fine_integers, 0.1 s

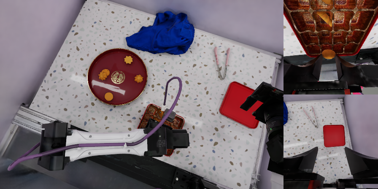R 362 -348 262, 75 -24 -61, -19 -97 15, 89. L 117 -56 84, 9 -4 -99, -10 -99 3, 41. Camera 153 0 757, 20 8 -98, 35 -94 0
36180,-34760,26218,26399,-1577,12545,8920,11743,-5580,8412,30962,-1472,1482,4143

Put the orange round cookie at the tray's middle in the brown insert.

36190,-34765,26241,26392,-1583,12555,8920,11496,-4818,7914,31322,-1256,1633,0
